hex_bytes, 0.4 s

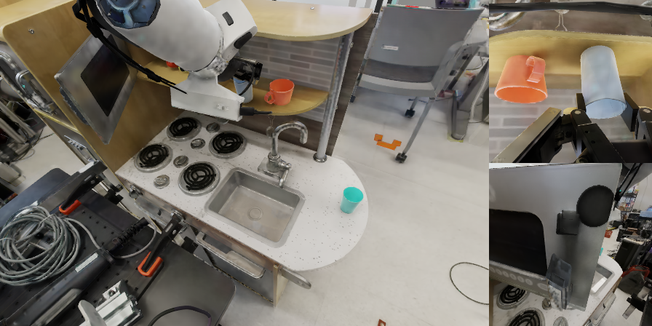R -29 293 511, 27 70 67, -92 -2 38, 40. Camera 602, -7 76 65, 100 9 0

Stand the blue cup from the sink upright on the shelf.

7FD80280580E7F47FE8EA
